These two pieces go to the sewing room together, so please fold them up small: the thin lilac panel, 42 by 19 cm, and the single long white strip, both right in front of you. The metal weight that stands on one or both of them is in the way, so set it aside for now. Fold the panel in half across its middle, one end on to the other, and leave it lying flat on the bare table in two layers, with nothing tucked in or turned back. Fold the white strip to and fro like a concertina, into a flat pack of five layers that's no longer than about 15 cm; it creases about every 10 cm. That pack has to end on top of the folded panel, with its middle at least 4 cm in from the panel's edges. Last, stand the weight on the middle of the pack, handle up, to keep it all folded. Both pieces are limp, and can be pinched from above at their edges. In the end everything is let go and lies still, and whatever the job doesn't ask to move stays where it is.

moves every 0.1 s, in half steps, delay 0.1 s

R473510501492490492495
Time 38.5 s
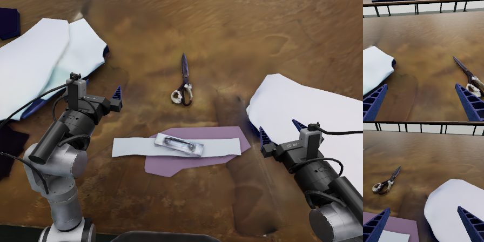C566 R571652317479529594598500522104e585659196 L437648351518526595598502481104e419672238

R446520500483480485495
R434520501482474483492
R432520500482474483494
R435522501482476483492
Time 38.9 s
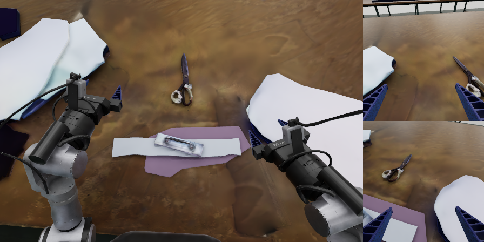C566 R558657317469544584592493538094e591655204 L437648351518526595598502481104e419672238

R435522501482476483494
R436522499482476483492
R435522501482476483495
R435522501482476483492
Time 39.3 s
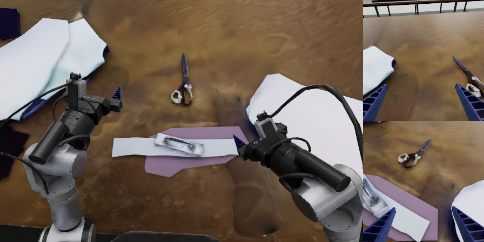C566 R545662316462559571583488554085e595649218 L437648351518526595598502481104e419672238

R435522501480474482494
R436522499480474482492
R437522502482476483494
R435522501482476483492
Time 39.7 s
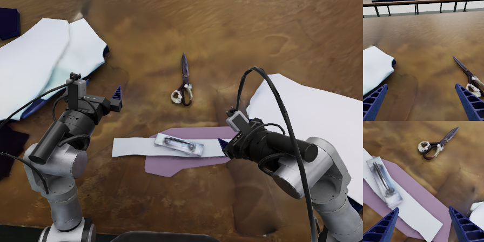C566 R532667316459573555570487570075e593643235 L437648351518526595598502481104e419672238

R436522499482476483494
R436522499482476483492
R436522499480476482494
R435522501480476482492e448458575
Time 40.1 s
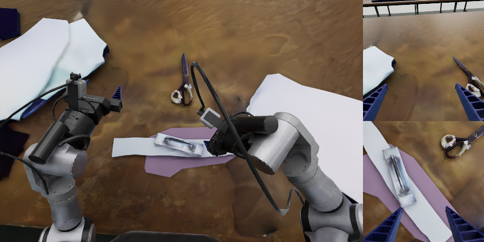C566 R518672316461585536555489583065e584637252 L437648351518526595598502481104e419672238

R437520502482476483495e446452568
R446520502484478483492
R452518499485482486494
R463514500489486489500
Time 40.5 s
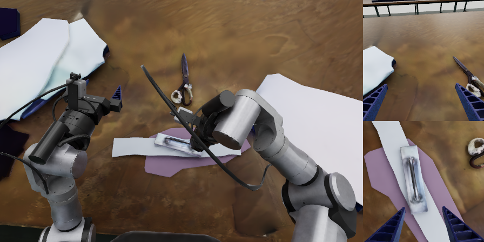C566 R506676316467592520539495592055e573630264 L437648351518526595598502481104e419672238

R481506501493492494500e484466521
R485506500493494494495e491462516
R487508503494494492495
R479508501495492495500
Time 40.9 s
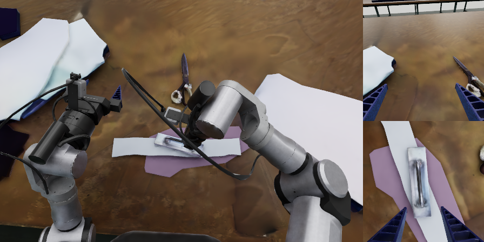C566 R503677316470594514534497594052e568626268 L437648351518526595598502481104e419672238

R485506500495494495500
R488504499495496496500e487476511
R488504499497496497500e489472511
R493504504497496495500
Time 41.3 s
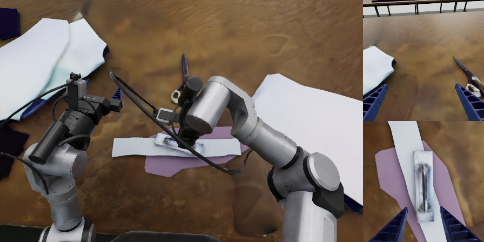C566 R499678316472596509530500595051e563623271 L437648351518526595598502481104e419672238

R487506501495494495500
R492504500
hold
Re506488500
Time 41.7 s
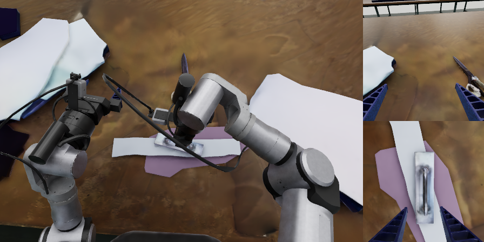C566 R497679316474596507527501596051e560621272 L437648351518526595598502481104e419672238

Re506488500
hold
hold
hold
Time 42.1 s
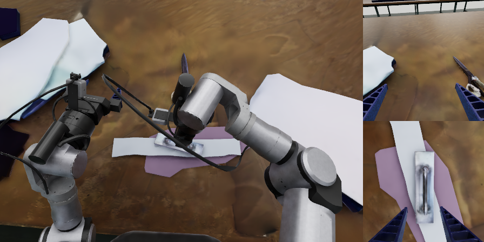C566 R497679316475597506527501596051e560620272 L437648351518526595598502481104e419672238

hold
R500526500
R501550502499502502500
R499562502
R496550501
